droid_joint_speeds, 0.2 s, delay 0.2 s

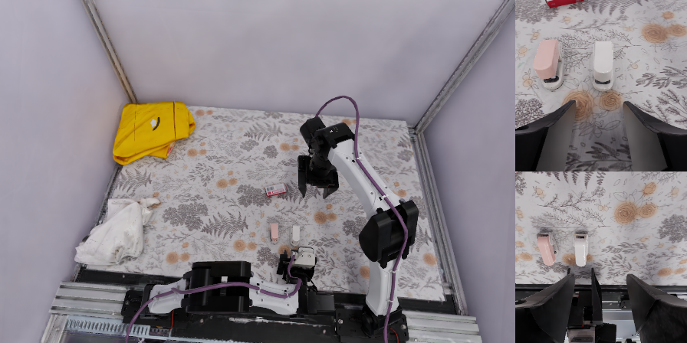R joints 26 119 116 -84 1 24, 332 -125 163, 7 0 -100, 4 -100 0, 59. L joints -87 127 76 -30 -73 -80, 180 -83 36, 97 1 -24, 1 -100 -1, 52. Camera -106 25 987, 52 3 -86, 8 -100 2

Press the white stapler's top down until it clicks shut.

[0.00, -0.01, -0.01, 0.01, 0.00, 0.00, 0.34, 0.00, 0.00, 0.00, 0.00, 0.00, 0.00, 0.42]
